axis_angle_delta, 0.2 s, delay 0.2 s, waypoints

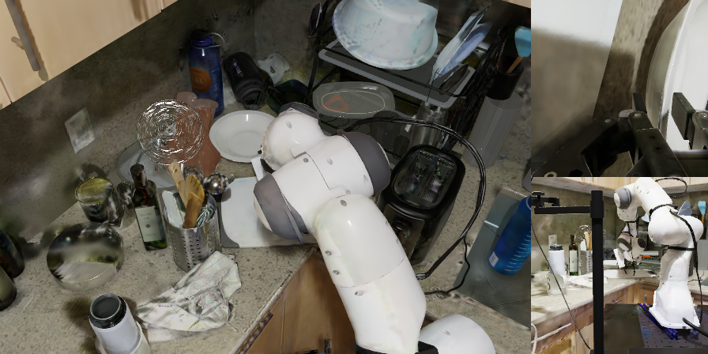R 749 224 184, 72 43 -55, 46 31 83, 28. Camera -274 239 1206, 68 -1 -73, -2 -100 0

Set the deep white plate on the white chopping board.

position: 0.8 0.5 -0.4; rotation: 0.99 0.10 -0.06 1.2; gripper: 2.8
